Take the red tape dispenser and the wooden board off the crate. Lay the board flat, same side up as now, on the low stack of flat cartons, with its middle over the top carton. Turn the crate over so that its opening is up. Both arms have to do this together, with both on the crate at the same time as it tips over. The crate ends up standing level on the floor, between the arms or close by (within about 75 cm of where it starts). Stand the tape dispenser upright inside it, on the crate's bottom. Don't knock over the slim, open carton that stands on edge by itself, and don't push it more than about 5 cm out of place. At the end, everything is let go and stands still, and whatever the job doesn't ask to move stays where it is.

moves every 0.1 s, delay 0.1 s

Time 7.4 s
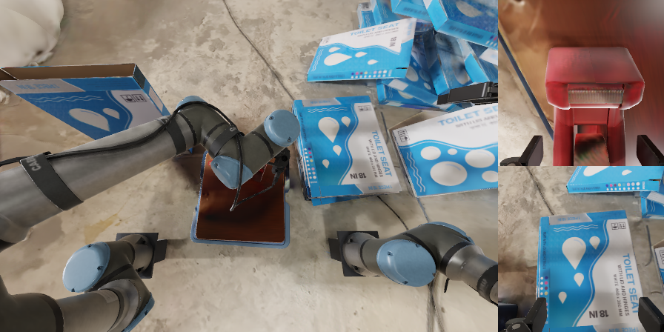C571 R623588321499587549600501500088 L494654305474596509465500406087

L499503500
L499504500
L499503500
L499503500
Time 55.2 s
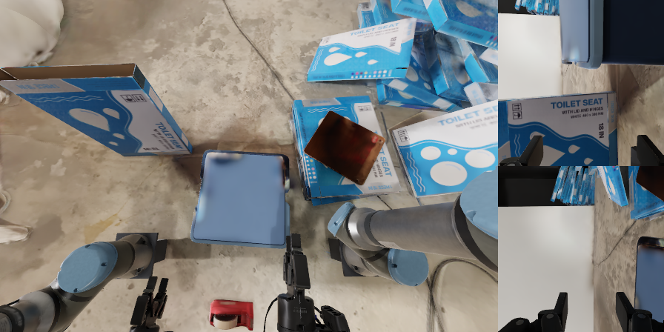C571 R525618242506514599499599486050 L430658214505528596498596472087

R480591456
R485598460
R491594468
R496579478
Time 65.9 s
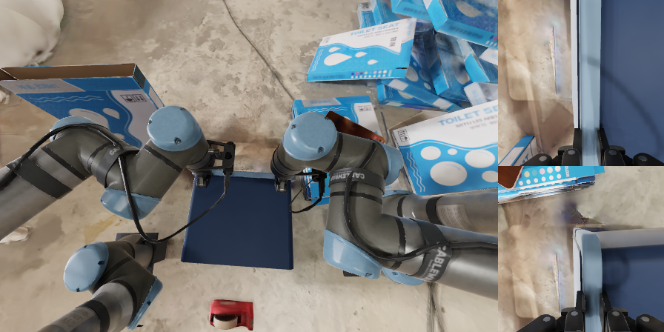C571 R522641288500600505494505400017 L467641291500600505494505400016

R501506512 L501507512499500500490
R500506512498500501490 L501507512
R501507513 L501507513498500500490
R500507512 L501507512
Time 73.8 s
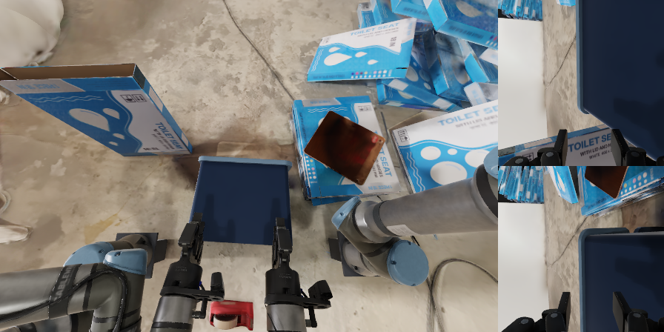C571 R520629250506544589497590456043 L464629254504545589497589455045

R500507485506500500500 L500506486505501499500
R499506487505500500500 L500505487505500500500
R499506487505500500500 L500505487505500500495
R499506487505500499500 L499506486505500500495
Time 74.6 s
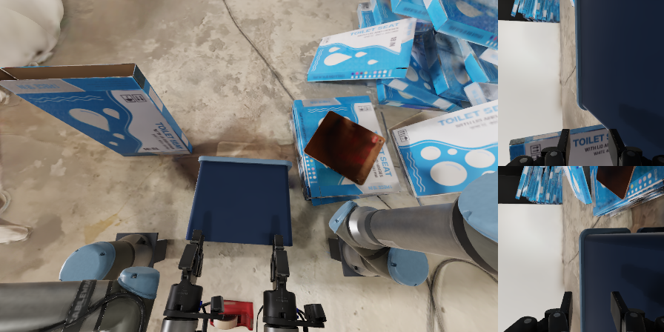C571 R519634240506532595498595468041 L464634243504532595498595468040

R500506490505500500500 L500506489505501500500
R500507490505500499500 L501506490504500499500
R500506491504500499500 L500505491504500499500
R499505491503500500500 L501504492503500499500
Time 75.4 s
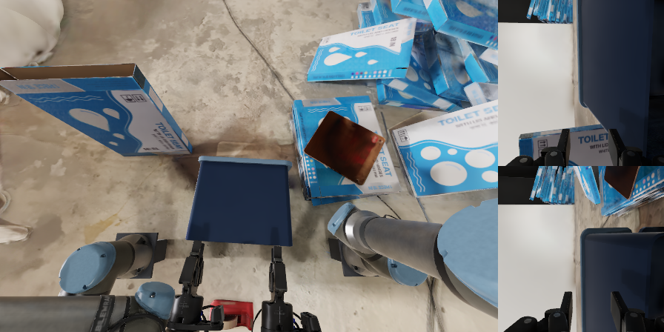C571 R519638234506523597498597477041 L463638237505524597498597476040

R500503495503500500495 L501503495503500499500
R500502495 L501503495
R500503496502500499500 L500502496
R500502496 L500502496501500500500
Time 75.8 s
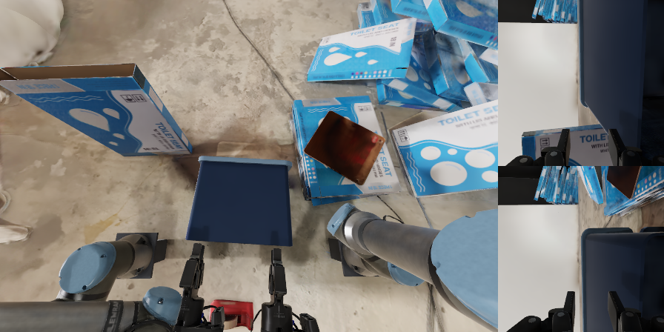C571 R519639233506521598498598479036 L463639236505521598499598479040

R500502497 L500502496
R500502497501500500500 L501502496502500500500
R500502497 L501501497
R500502497502500500500 L501501497
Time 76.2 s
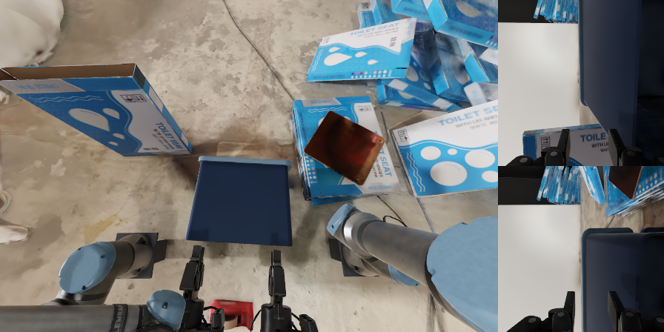C571 R519640231506519598499598481036 L463640235505519598498598481040

R500501497 L501501497501500500500
R500501497 L500502497
R500501497 L500501497
R500502497501500500500 L500501497501500500500
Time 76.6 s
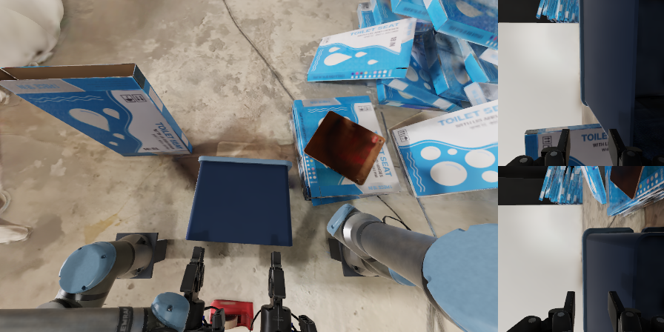C571 R519640231506518598499598482036 L463640234505518598498598482040

R500502497 L501501497
R500502497502500500500 L501502497
R500501498 L501501497501501500500
R500501498 L500501497
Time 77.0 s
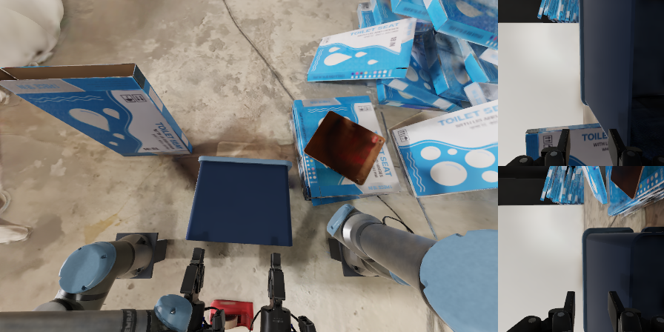C571 R518641230506516598498599484036 L463641233505517598498598483040

R500501498 L501501498
R500501498
hold
hold
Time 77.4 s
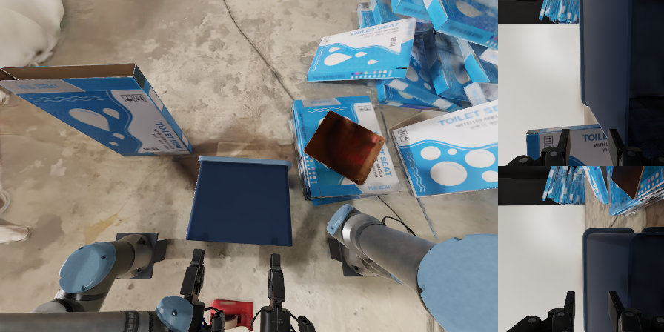C571 R518641229506516599499599484036 L463641233505517598498599484040

hold
R501504499502499500500 L501504498502499499500
R501509498 L501509497503499499500
R502512498503499499500 L501512496504499499500
R501512498503499499500 L501512497
R502512498504499499500 L501512497503500500500
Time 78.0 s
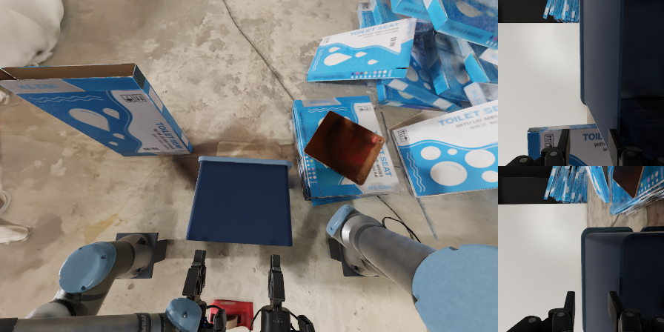C571 R519644229505513599499599487036 L464644232504513599499599487040

R501513498503499500500 L501512497503500500500
R501512501 L501512500503500500500
R501511504502500500500 L501510503
R501510507 L500510506501500499495
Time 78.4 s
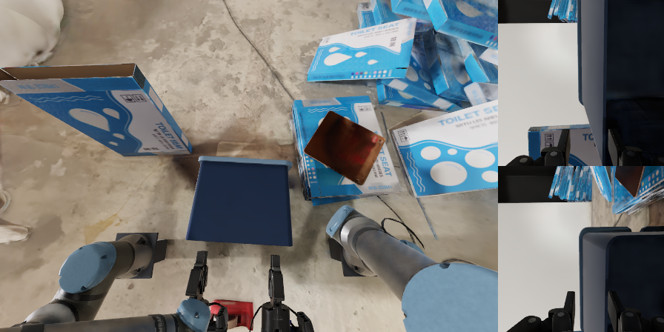C571 R519648228504510599499599490036 L464648231504510599499600490040

R500510507 L500510507502500500495
R500507508 L500508508501500500495
R500504509 L500505509
R501502510 L499502509
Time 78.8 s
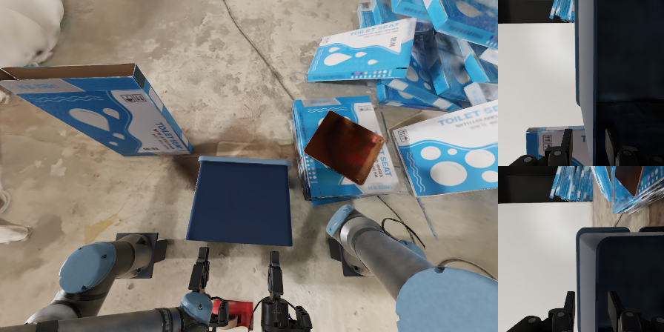C571 R519651231504509600499600491036 L464652233504508600500600492035

R501502510 L500501510
R501501511 L500501511
R500500513 L500500513
R500499515 L500500514
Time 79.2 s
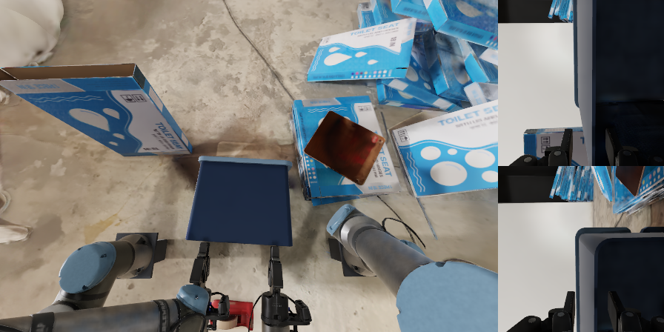C571 R520652235504509600500600491036 L464652238504509600500600491035

R501499515 L500499515
R501499515 L500500514
R501499514 L500499514
R501500514 L500500514
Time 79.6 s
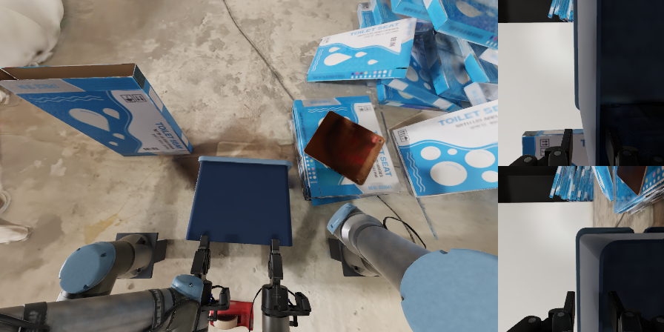C571 R520652240504509600500600491036 L465652243505509600500600491035

R501500514 L500499515
R501500512 L500500512
R500499510 L500500509
R500498506500500500464 L500499505500500500465
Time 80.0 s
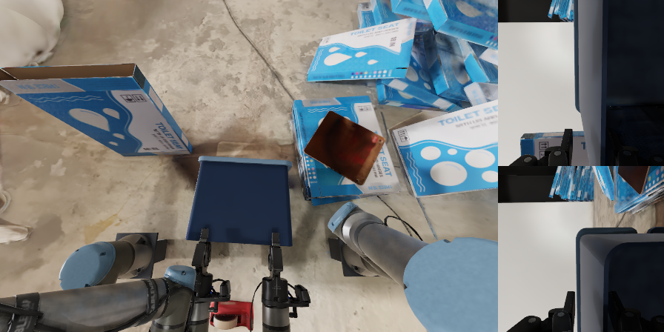C571 R520652244504509600500600491036 L465652247504509600500600491035

R500497504500500500464 L500497503500500500465
R501495504499500500467 L500494503499500500466
R501492505498500500482 L499493505498500500482
R501489507496500500493 L499489508496500500494
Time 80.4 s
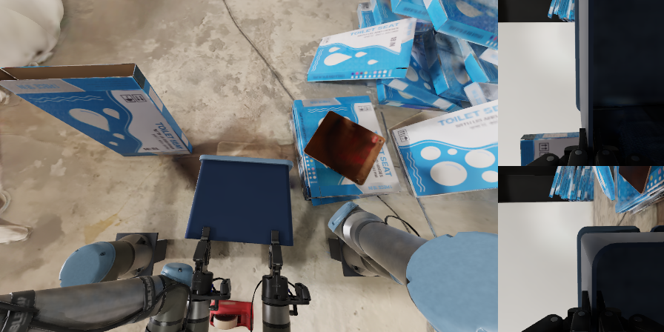C571 R520651245504510599499600490007 L465651248505510599500600490006

R501486509496500500493 L499487509496500500494
R501482512494500500493 L499482511494499501494
R501479514493500500493 L500480513493500501494
R501485510495500500493 L499486509495500501494
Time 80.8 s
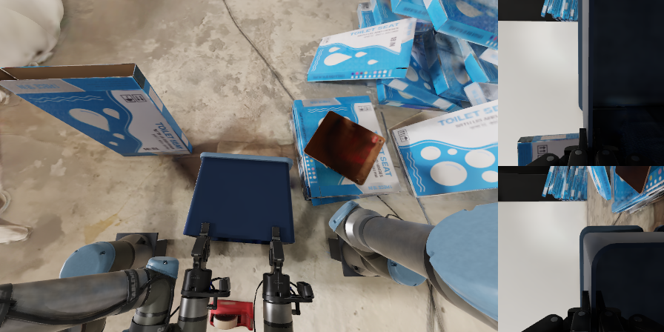C571 R520645249504517598499599483007 L465645252504517598500599483006

R500493504 L499494504
hold
hold
hold
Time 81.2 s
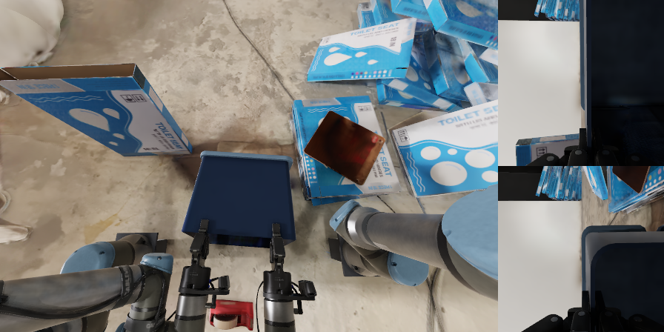C571 R520643250504519598499598481007 L465643253504519598499598481006

R501494504498501500493 L500494503497500500494
R502488507495501500493 L500488506495500500494
R501484509493501500493 L499483509493500500494
R501484508492500500493 L499483509493500501494
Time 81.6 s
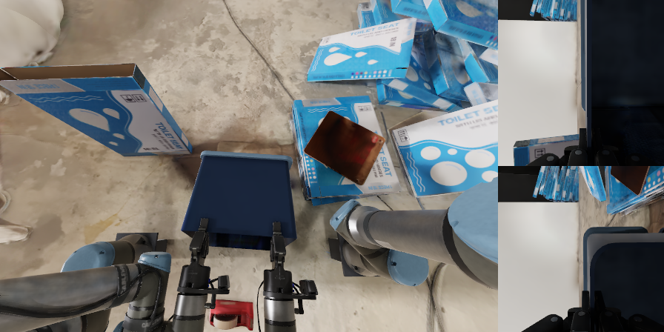C571 R520640252505523597499597477007 L465640254504524597499597476006

R501484511491500500493 L499484511491500501494
R502484513489500501493 L500484513489500501494
R502484515489501501493 L500484515488500500494
R502484515488501501493 L500484515489500501494
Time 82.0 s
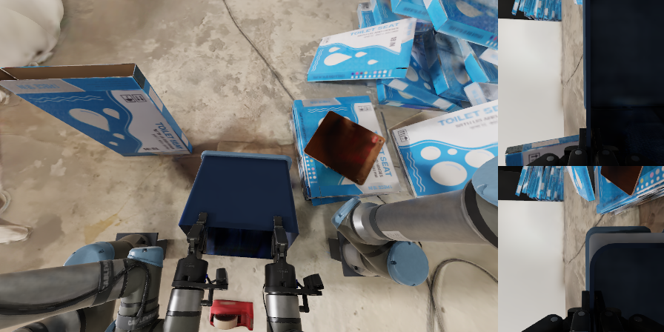C571 R520634256504536593498593464007 L465634259504537593498593463006

R502484515488500500493 L500484515489500500494
R502484515488500500493 L500484514489500501494
R502489515488500501493 L499488515488499501494
R502493516488501501493 L499493515488499501494
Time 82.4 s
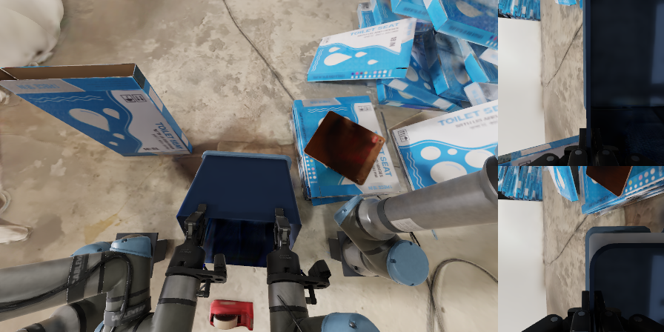C571 R521629261505549587498587451007 L466629264504550587497587450006

R502497512491500501493 L500497512491500500494
R502497512491500500493 L500497512491500500494
R502497513490500500493 L500496513490500501494
R502497513490500500493 L499496512491499501494
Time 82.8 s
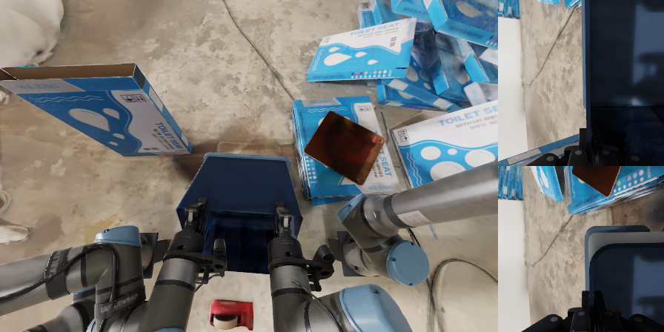C571 R521628265504559581497581441007 L466629268504559580497580441006

R502498512491500500493 L500496512491500500494
R502497513490500501493 L500496513490500500494
R502498512491501501493 L500495513491500500494
R502501512490500501493 L500500512491500501494
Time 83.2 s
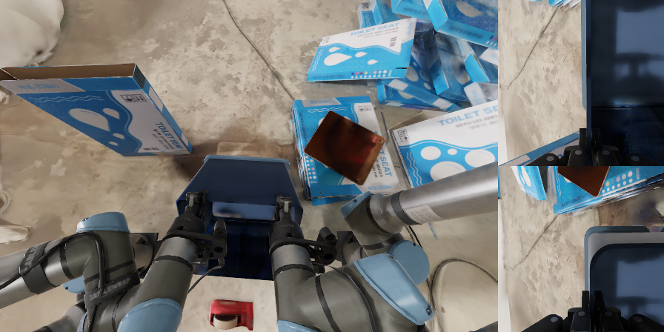C571 R521627270504570571496572430007 L466627273504571571497571429006

R502505513489500500493 L499504512490500501494
R502506516486500501493 L499505515487499501494
R502505511490500500493 L499503511491499500494
R502505511491500500493 L500504512491499501494
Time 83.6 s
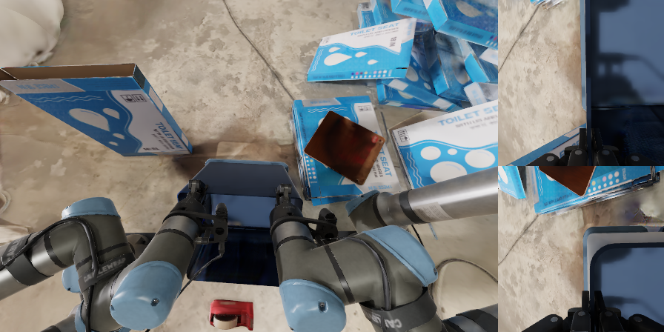C571 R521629274503580560496560420007 L466629277503580560496560420006

R502506512490500500493 L500505512490500501494
R502507515487501501493 L500506515487500501494
R502505511490500501493 L499504511490500500494
R502507509492500500493 L499507509492500501494
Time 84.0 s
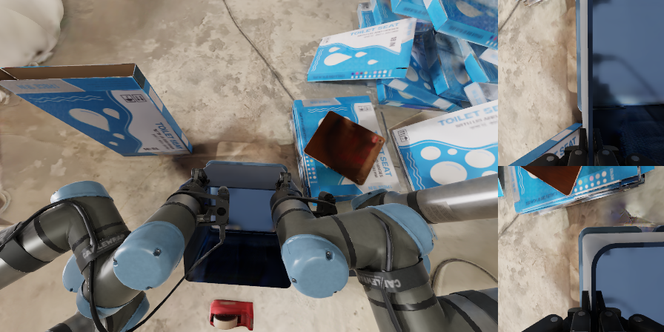C571 R522631278503586551495551414007 L467631281502586550496550414006

R501510508493500500493 L499510508493500501494
R502512508493500500493 L499511508493500501494
R502512508493500500493 L499511508493500500494
R502512508492500500493 L499512508493500501494
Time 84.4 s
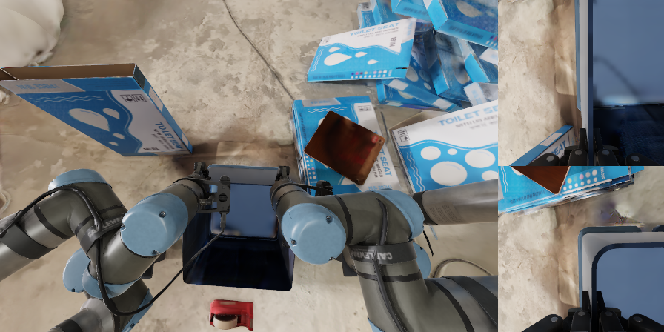C571 R522634281502591542495542410007 L467635283502591542495542409006

R502512508493501500493 L499511508493499501494
R502512508493501501493 L499511508493499501494
R502513509493500500493 L499511509492500500494
R502512508493500500493 L499511508493500501494
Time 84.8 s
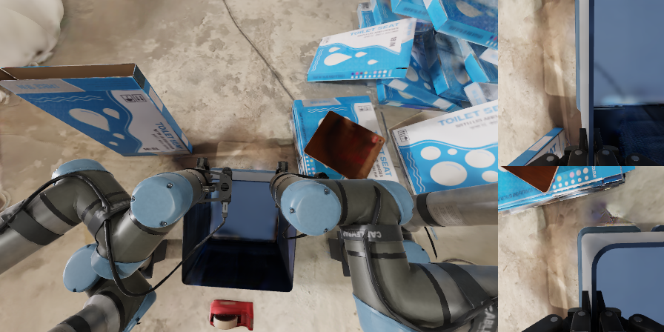C571 R522639284502595532495532406007 L467639286502595532496532405006

R502511508493500500493 L499511508493500501494
R502512508493500501493 L499512508493499501494
R501511508493500500493 L499512508493500500494
R502512507494500500493 L499512506494500501494
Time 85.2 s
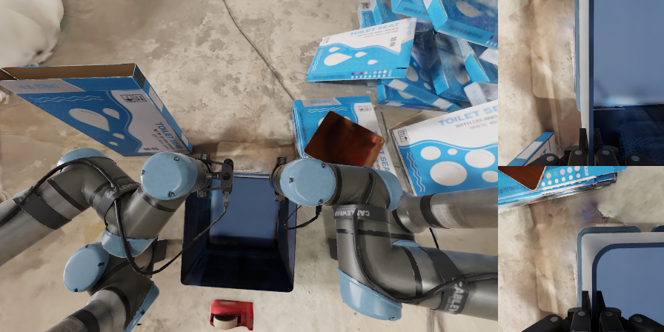C571 R522643286501597524495524403007 L467644289501597523496523403006

R502513506494500500493 L499513506495500501494
R502514506495500501493 L499513505495500501494
R501514506495501500493 L499514506495500500494
R501514506495501500493 L499514506495500501494
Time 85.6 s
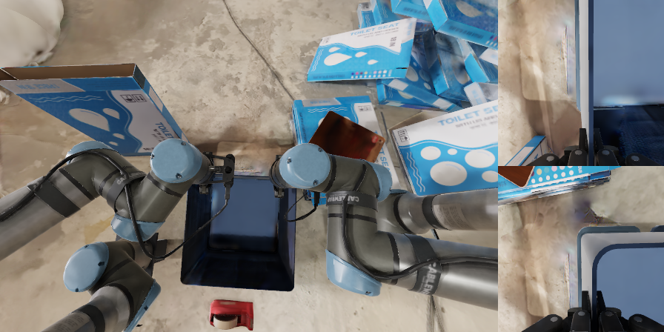C571 R522647288501598518495518402007 L467648291501598518495518402006

R502514506495500500493 L499514506495500501494
R502514506495500500493 L499513505495500501494
R502514506495500500493 L499514505495500500494
R502514506495501500493 L499514505495499500494
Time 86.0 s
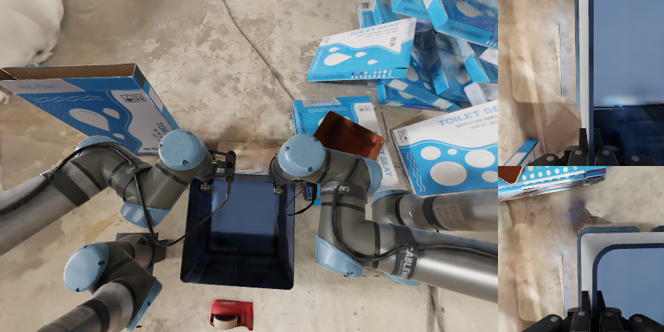C571 R522652290501599511495511401007 L467653292500599511495511401006

R502514506495500500493 L499513506495500501494
R502514506495500500493 L499514506494500501494
R502514505495500500493 L499513505495500501494
R502513506495500500493 L499513505495500500494
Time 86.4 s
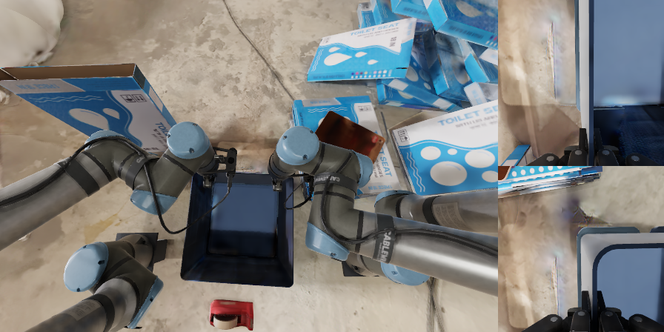C571 R522658292500600504495504400007 L467658295500600504495504400006

R501513505495500500493 L499513505495500501494
R502513506495500500493 L499513505495500501494
R501509504 L499509503497499501494
R501508503 L498508503498500500494
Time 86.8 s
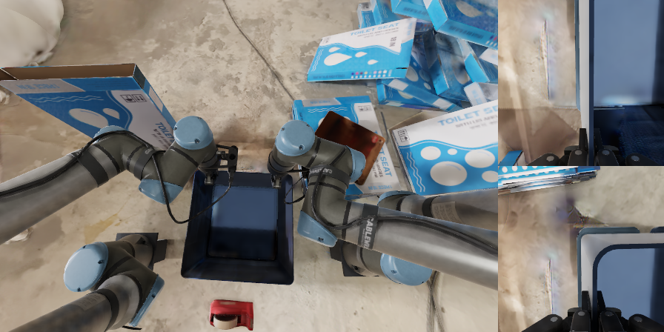C571 R522662293500600499495499400007 L467662296500600499495499400006

R501508503499501500493 L499508503
R501510503 L499510503498500500494
R502509503 L499509501
R501508502499500500493 L499509501
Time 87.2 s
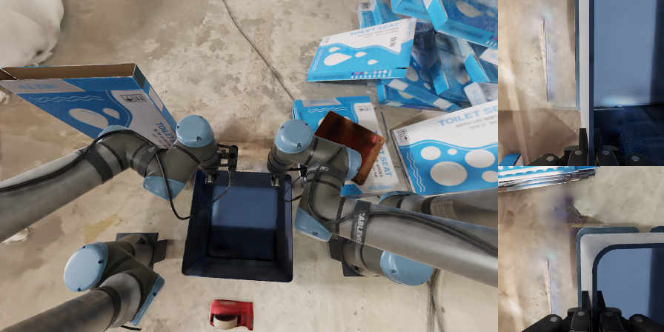C571 R522666294500600497494497400007 L467666297500600496495496400006

R501507502 L499507501
R501507502 L499508501499500500494
R501506502499500500493 L499506501
R501506502 L499506501498500500494
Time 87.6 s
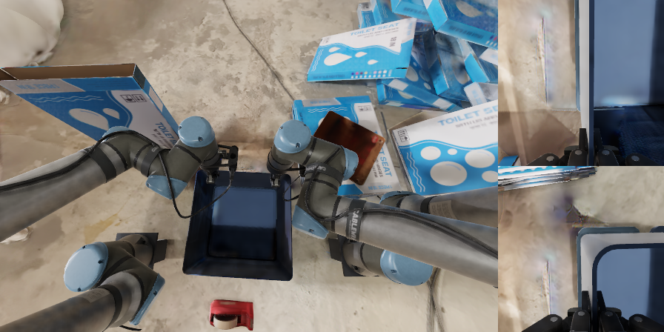C571 R523668295500600496495496400007 L467668298500600496495496400006

R501505501 L499505501
R501504501 L499505501
R501503501 L499504501
R501503502499500500493 L498504501
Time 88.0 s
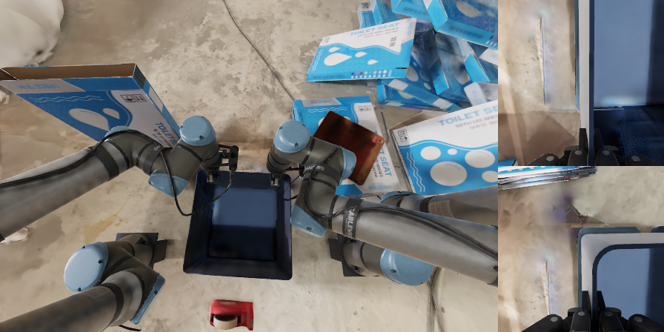C571 R523669295500600495495495400007 L467669298500600495495495400006

R501503502 L498504500
R501503501 L498504500
R501503501 L498504500499500501494
R501503501 L498504500
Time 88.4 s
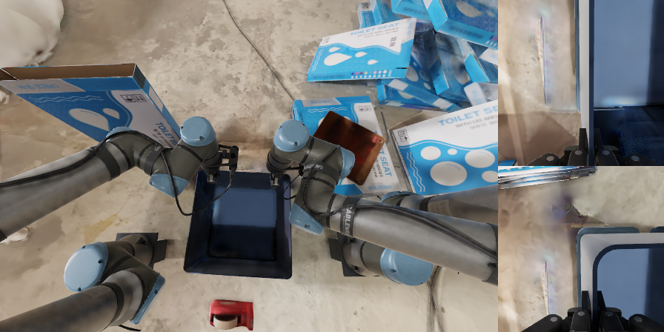C571 R523670295500600494495494400007 L467671298500600495495495400006

R501503501 L498503500
R501503501 L499503500
R501503501499500500493 L499503500
R501503501 L499504501499500500494
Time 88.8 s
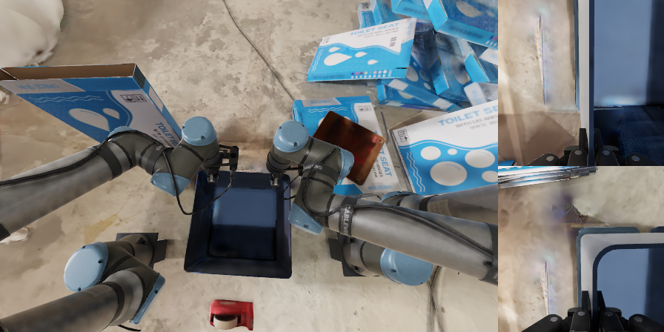C571 R523671296500600494495494400007 L467671298500600494495494400006

R501503501 L499503500
R501503501 L499504500
R501503502 L499503500
R501502501 L499503500
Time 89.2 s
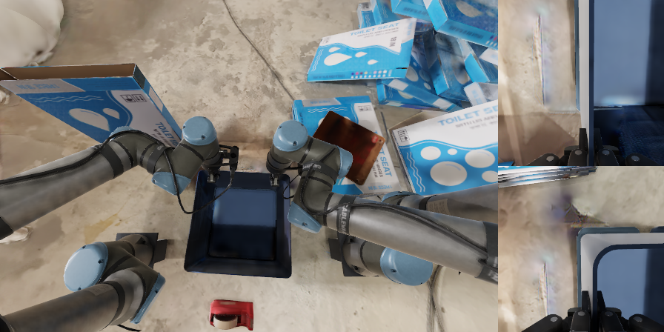C571 R523672296500600494495494400007 L467672299500600494495494400006

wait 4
R501502500 L499502500
R501503500 L499503500
R501504500 L498504499
R501503500 L498504499499499501494
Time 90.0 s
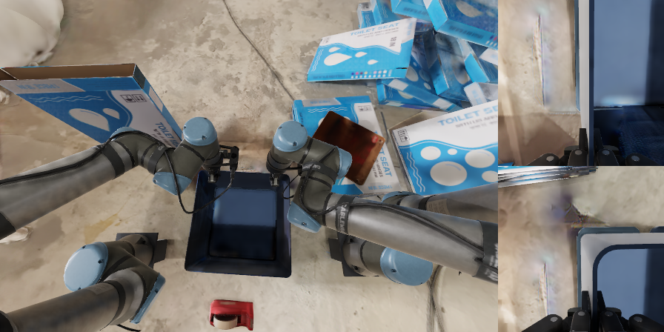C571 R523673296500600494495494400007 L467673299500600494495494400006

R501504500 L498504499
R501504500 L498504500
R501504500499501500493 L499504500
R501504500 L499504500
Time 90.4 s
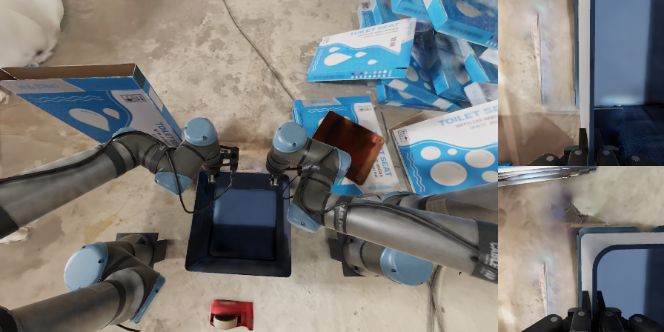C571 R523674296500600494495494400007 L467675299499600493495493400006

R501504500 L499504500
R501504501 L498504499
R501504500 L499504499
R501504500 L499504499
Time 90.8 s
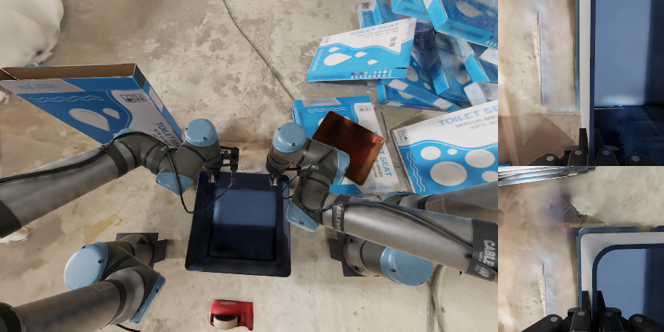C571 R523676296500600493494493400007 L467676299499600493496493400006

R501504500 L499504500
R501504500 L499504499
R500500500 L500500500
R500500500 L500500500500500500494
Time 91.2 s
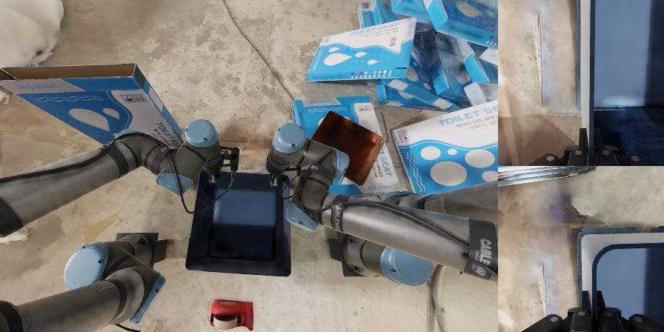C571 R523676296500600493494493400007 L468676299500600493496493400006

hold
hold
hold
hold
R500499500500500500533 L500500500500500500534
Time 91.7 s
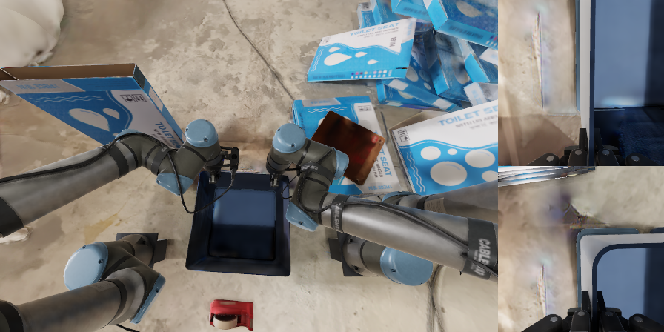C571 R523677296500600493494493400007 L468676299500600493495493400006

R500499500500500500533 L500500500500500500534
R499499500500500500532 L500500500500500500534
R500500500500500500521 L500500500500500500522
R500500500500500500508 L500500500500500500509
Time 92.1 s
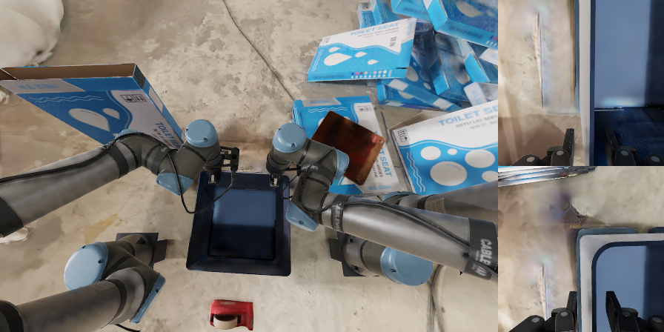C571 R523676296500600493494493400036 L468676299500600493495493400036

hold
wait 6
R500485500500500500505 L500485500500500500505
R500470500500500500505 L500470500500500500505
R499458501500500500510 L500458501500500500510
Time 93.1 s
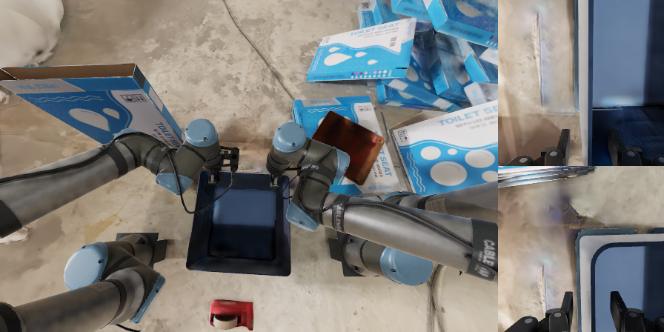C571 R523672296500600492494493400045 L468672299500600493495493400044

R500459501500500500505 L500458501500500500506
R511457497500500501512 L502457487500500500513
R523455493500500501508 L505456474501500500508
R532453490500500501514 L507455464501500500515
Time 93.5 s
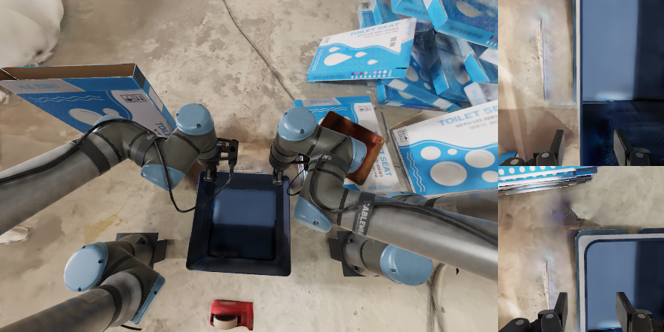C571 R527656295500600492494492400057 L468657295499600492496492400057

R533453490500500500508 L507455464501500499508
R532452490501500500515 L507455464500500499515
R531453490501500500508 L507455463500500500508
R532453490501500500515 L507455464500500500515
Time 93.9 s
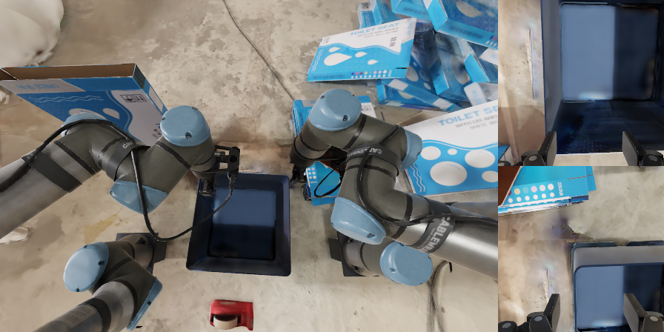C571 R539639291500600493494493400073 L471641281500600493496493400072

R532453490500500500508 L506455464501500500508
R532453491500500500514 L506456464500500499515
R532453491500500500508 L507456463500500500508
R520470494500500500507 L505472477500500500507
